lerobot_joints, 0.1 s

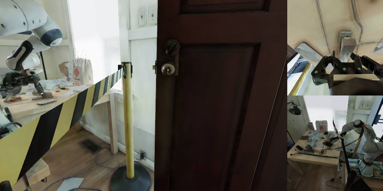R joints 12 71 59 -97 -87 112 126, 369 544 26, 26 -9 -96, 34 94 0, 62. Camera -12 -705 325, 77 57 -28, 59 -81 -1
{"j1.pos": 11.7, "j2.pos": 70.5, "j3.pos": 58.9, "j4.pos": -97.1, "j5.pos": -86.8, "j6.pos": 112.0, "j7.pos": 126.1, "grip.pos": 70}

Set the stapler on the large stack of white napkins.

{"j1.pos": 12.9, "j2.pos": 72.3, "j3.pos": 58.4, "j4.pos": -95.1, "j5.pos": -86.4, "j6.pos": 112.4, "j7.pos": 126.9, "grip.pos": 71}
